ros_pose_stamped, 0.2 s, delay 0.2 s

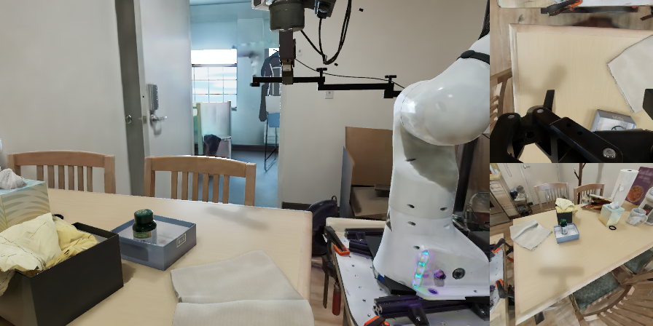R 270 -93 380, -6 -2 -100, 1 100 -2, 88. Camera 252 613 363, 16 -96 -23, -99 -16 1
pose: {position: {x: 0.2696, y: -0.0930, z: 0.3801}, orientation: {x: -0.005, y: -1.000, z: 0.009, w: 0.029}}
gripper: {position: 0.0876}

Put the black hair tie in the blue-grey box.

pose: {position: {x: 0.3043, y: -0.0946, z: 0.3621}, orientation: {x: -0.005, y: -1.000, z: 0.008, w: 0.001}}
gripper: {position: 0.0438}
